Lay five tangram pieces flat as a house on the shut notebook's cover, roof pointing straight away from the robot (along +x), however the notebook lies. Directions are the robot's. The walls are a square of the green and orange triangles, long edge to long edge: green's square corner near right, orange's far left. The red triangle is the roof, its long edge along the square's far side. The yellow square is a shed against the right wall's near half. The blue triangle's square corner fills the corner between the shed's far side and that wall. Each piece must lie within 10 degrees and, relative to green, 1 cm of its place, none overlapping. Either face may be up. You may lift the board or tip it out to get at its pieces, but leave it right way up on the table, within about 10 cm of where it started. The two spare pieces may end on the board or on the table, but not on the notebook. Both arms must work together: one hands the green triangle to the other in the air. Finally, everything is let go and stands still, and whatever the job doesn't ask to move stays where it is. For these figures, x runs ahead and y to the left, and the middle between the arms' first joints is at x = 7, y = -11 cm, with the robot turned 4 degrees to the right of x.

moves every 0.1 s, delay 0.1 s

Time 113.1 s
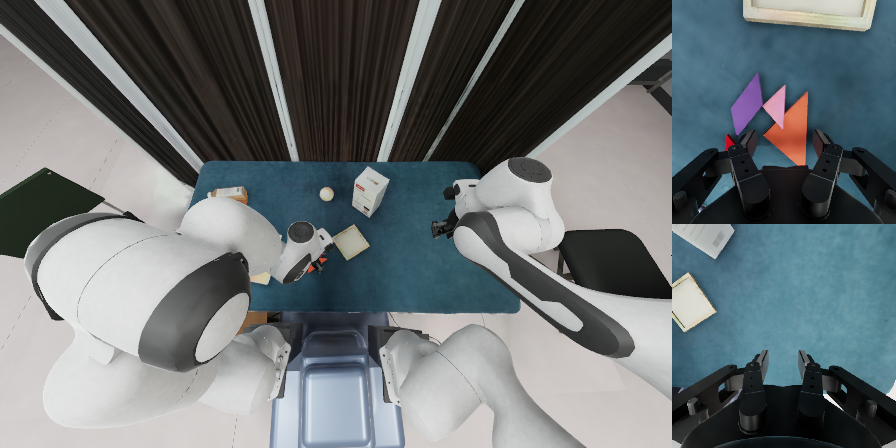C566 R586661308500600500600500503036e598564193 L478719300501600500561500421066e450559256

L499497500
L499497500
L499497499
L499497499
L499497499
L499497499
L499497499
L499497499
L499496499
L499496499
L499496499500500501460
L498497498500500501460
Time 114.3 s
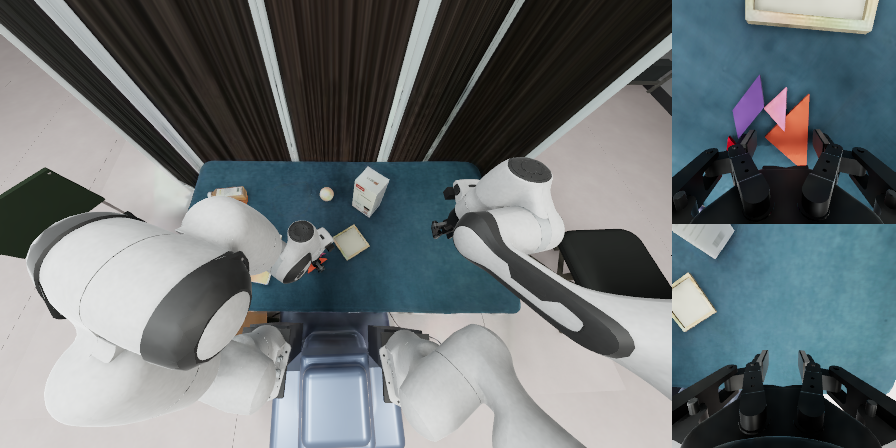C566 R586661308500600500600500503036e598564193 L478719301501600501561500421065e450559256

L498499497499500501460
L498500496499500501460
L498501497499500501460
L499501498499500500460
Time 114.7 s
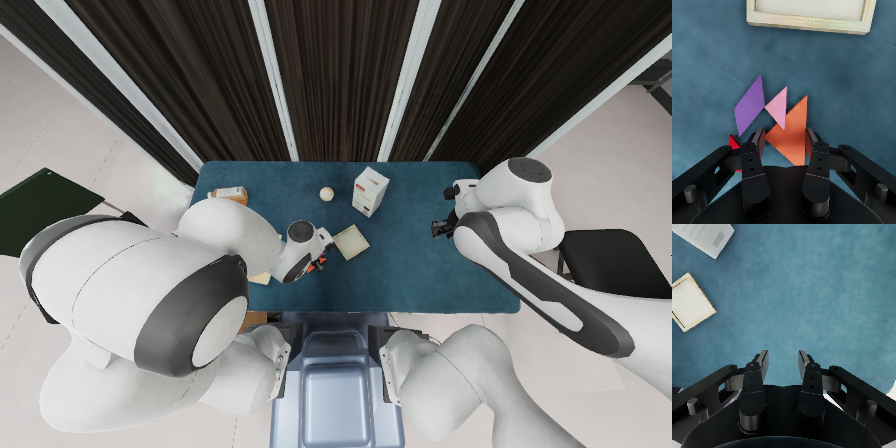C566 R586661308500600500600500503036e598564193 L477718301501600501561500421046e450559255

L500500500500500500460
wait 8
L500499495
L499497489
L499496485
L499494482
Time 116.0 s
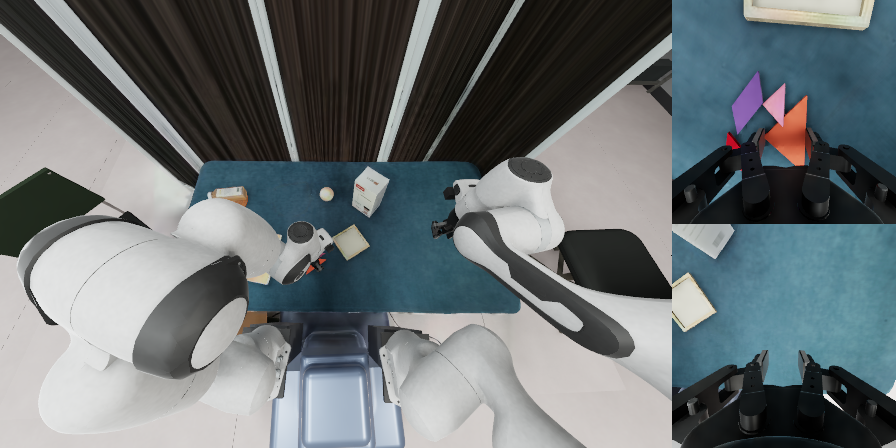C566 R586661308500600500600500503036e598564193 L477718299500600500561500421046e450558253

L498485487
L497475493
L484470502501498499490
L470468509501498500490
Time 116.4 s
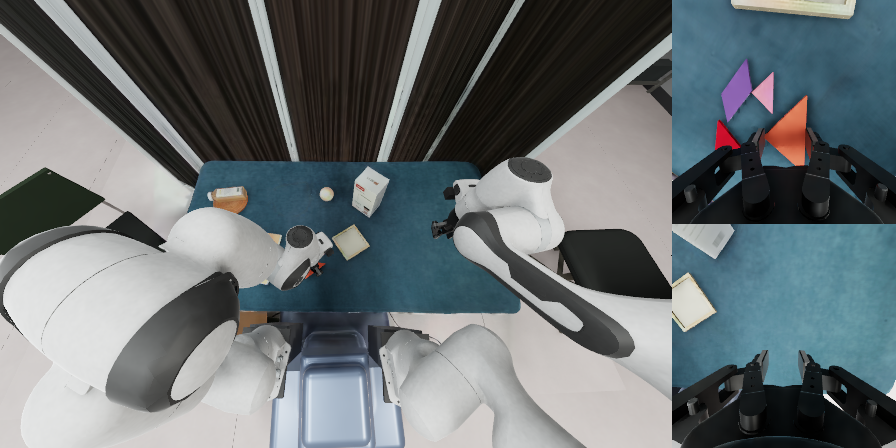C566 R586661308500600500600500503036e598564193 L476714295500600499562500421046e448556247

L462472511501497500490
L455480512501497499490
L453488512501497499490
L452494512500497499490
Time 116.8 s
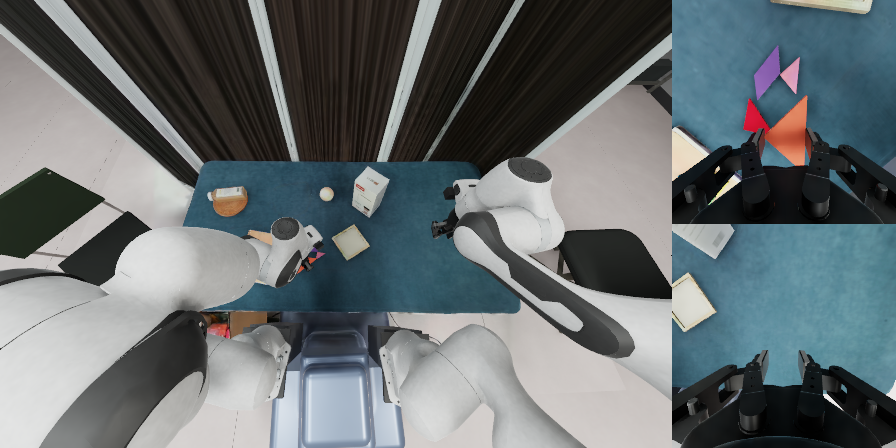C566 R586661308500600500600500503036e598564193 L465707299499600500564501423046e443553238

L451498512500497499490
L451499513500497499490
L451500514
L451500515500498499490
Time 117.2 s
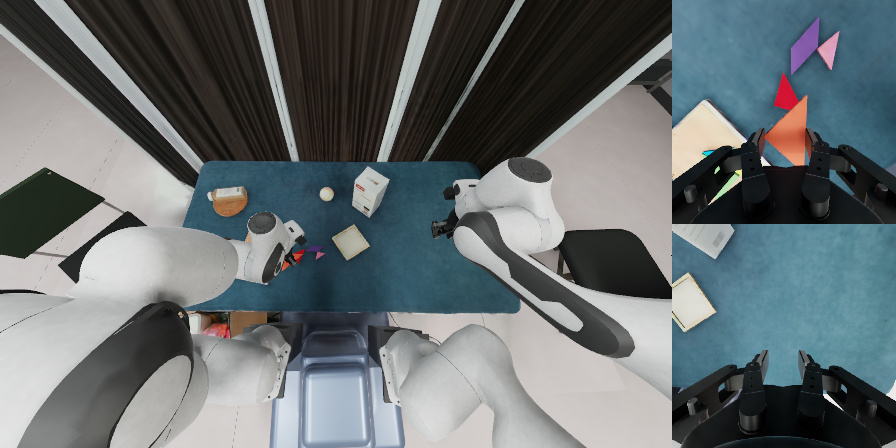C566 R586661308500600500600500503036e598564193 L452707302500600500567500426046e440552237

L451500516500498499490
L451500518500498500490
L451501520500498500490
L450502521500498500490
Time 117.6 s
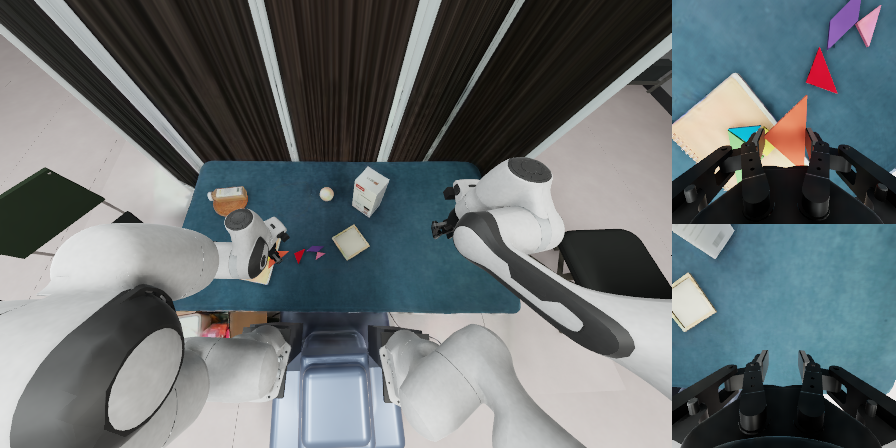C566 R586661308500600500600500503036e598564193 L437706305501600501571500429046e437552237

L449504521
L452509520499499500490
L457514518
L463518517498499501490
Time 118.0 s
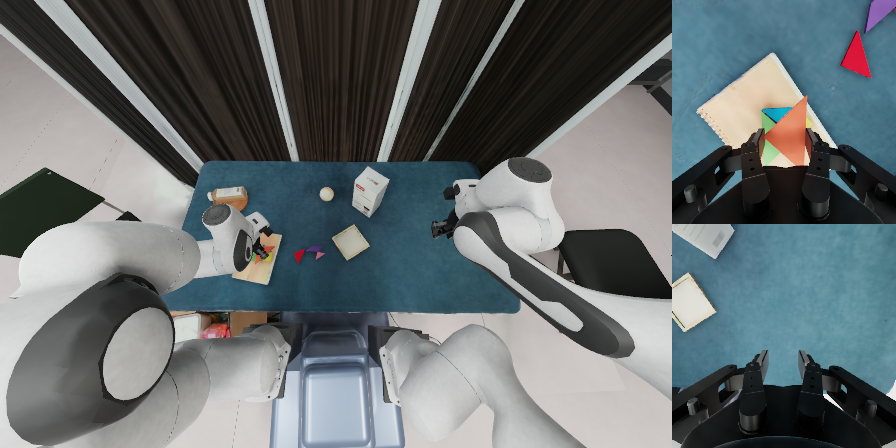C566 R586661308500600500600500503036e598564193 L425704309501600502572501431046e434553238

L469519515
L474519514
L480516513
L482516512499500500490
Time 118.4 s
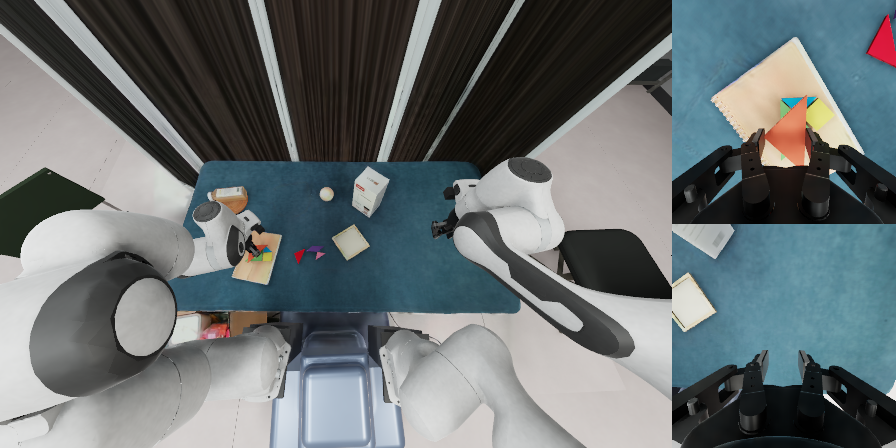C566 R586661308500600500600500503036e598564193 L417707311500600501573500432046e433554243

L484515512
L483515511
L483516511
L483516511
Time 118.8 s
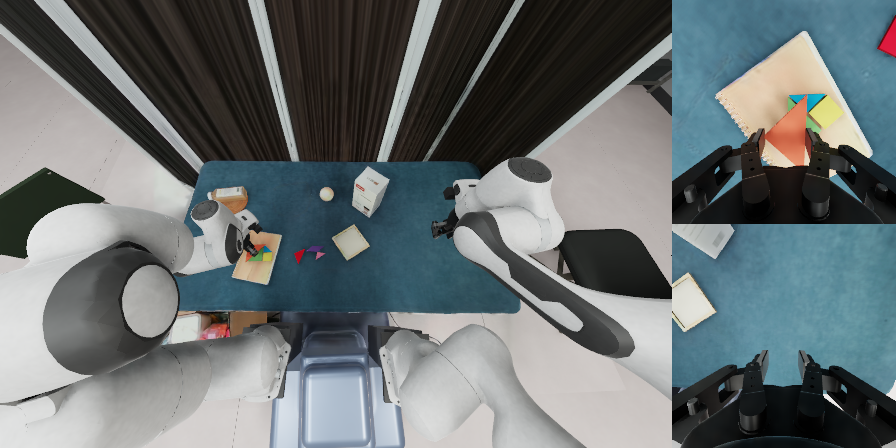C566 R586661308500600500600500503036e598564193 L415708311500600500574500432046e432555245

L483516512
L486515511
L488514511
L491513510
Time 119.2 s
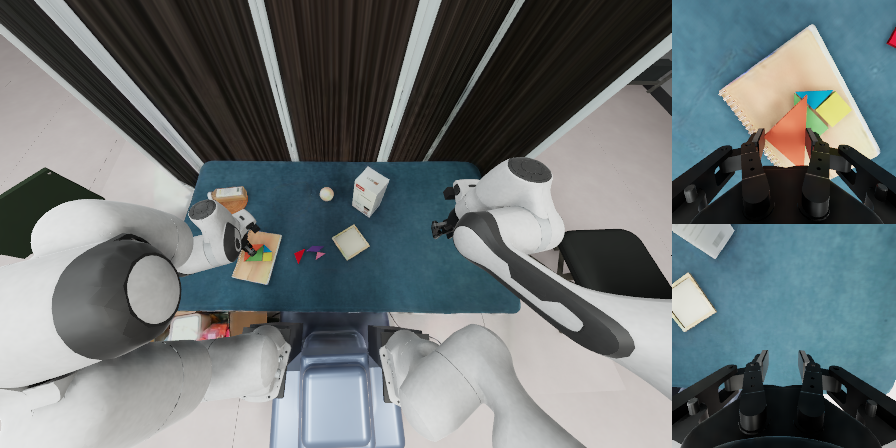C566 R586661308500600500600500503036e598564193 L413709312500600499574499432046e431555247

L491512510
L492511509
L492511509
L493511507
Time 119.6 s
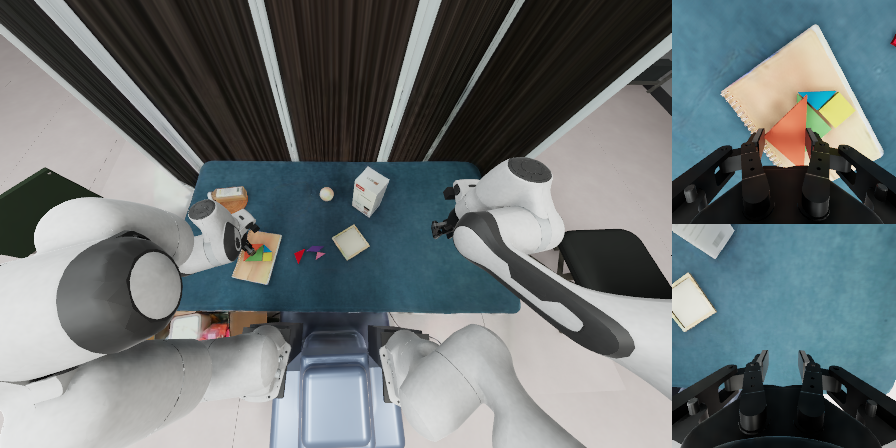C566 R586661308500600500600500503036e598564193 L412709313500600500574500432046e431556249

L495510504
L498507502
L501503501
L502500500
